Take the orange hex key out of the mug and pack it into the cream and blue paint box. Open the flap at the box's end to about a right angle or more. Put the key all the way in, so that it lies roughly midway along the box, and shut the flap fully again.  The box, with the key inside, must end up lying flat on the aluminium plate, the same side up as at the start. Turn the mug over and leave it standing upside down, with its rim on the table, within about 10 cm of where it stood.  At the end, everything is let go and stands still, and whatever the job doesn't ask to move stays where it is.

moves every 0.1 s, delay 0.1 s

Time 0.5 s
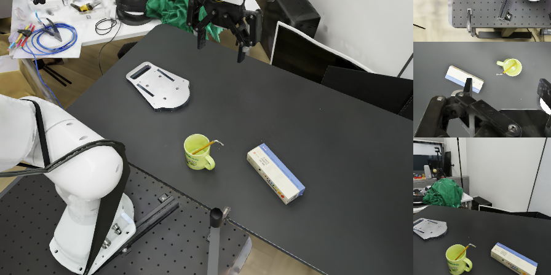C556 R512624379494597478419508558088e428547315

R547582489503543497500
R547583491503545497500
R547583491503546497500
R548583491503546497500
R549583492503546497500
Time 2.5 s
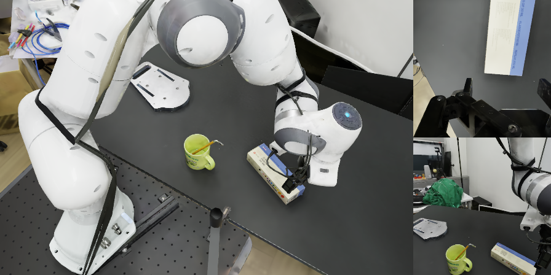C556 R570726362493600505579502562088e494576360

R510504504502505498500
R508501505502504498500
R507499504502503498500
R506499504501503499500
R505500503
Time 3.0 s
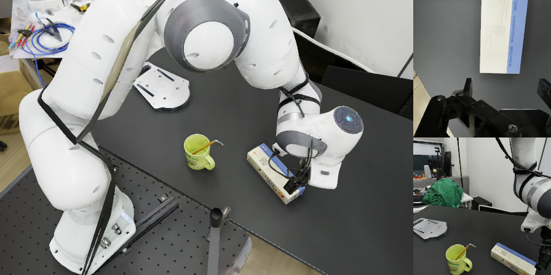C556 R572728362495600506581501558087e495578360

R503500502
R501501501
hold
hold
hold
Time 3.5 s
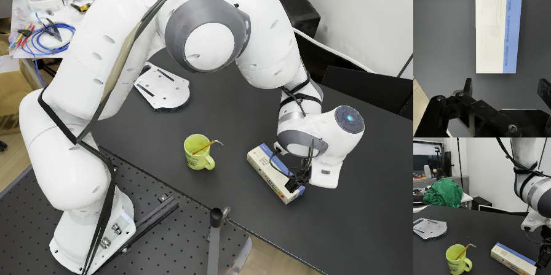C556 R573728363495600507582500557087e496579360

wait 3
R501511496
R502522493
R504535489
R506545486
R505544488
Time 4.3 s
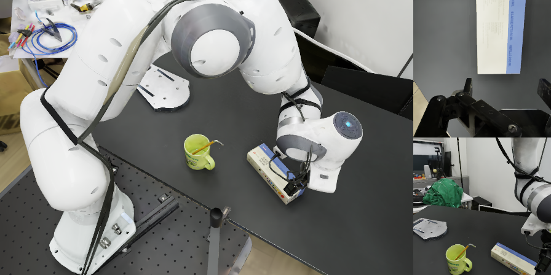C556 R573733361495600507583501555087e498582360

R505540492
R503533499
R502528504501497499500
R501522507501497499500
R501518506501497499500
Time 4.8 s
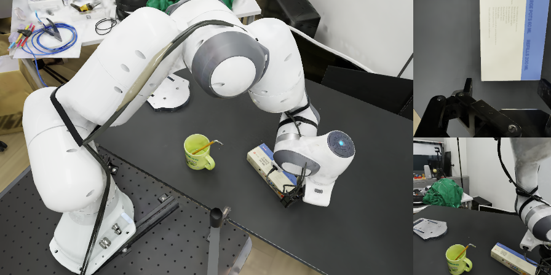C556 R572748359494600506583501555087e504592360

R502511503
R502505501
R503501499
R503499499
R502499499
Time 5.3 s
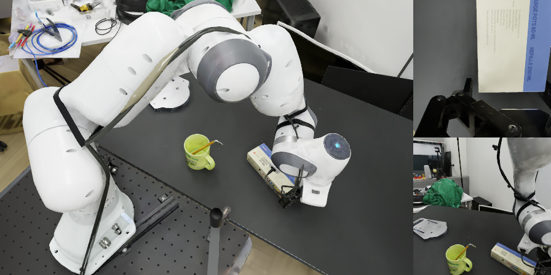C556 R572751360494600506583501555087e506595360

hold
hold
hold
hold
hold
